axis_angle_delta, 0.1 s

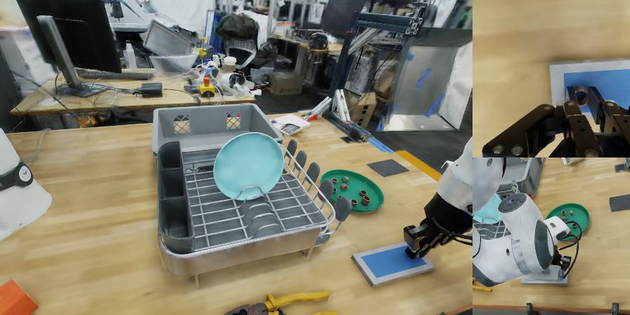R 322 60 32, 0 -1 -100, 3 100 -1, 19. Camera 125 539 480, 79 -20 -58, -21 -98 5

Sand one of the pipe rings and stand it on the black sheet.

position: -0.6 1.9 -0.6; rotation: -0.18 0.97 0.17 0.1; gripper: 0.0
